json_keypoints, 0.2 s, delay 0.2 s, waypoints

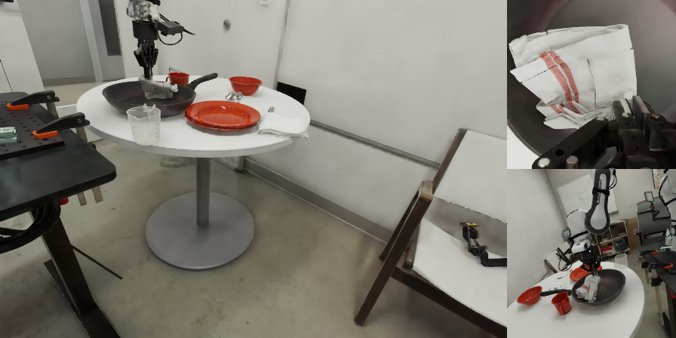R 501 91 114, -2 1 -100, -84 -55 1, 9. Camera 15 -763 336, 69 50 -52, 64 -76 11
{"arm": {"points": [503.7, 89.6, 234.2, 512.9, 98.9, 114.1, 489.0, 83.3, 114.4]}}

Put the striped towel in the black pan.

{"arm": {"points": [470.6, 66.9, 197.1, 482.2, 73.0, 77.4, 465.0, 62.0, 76.9]}}
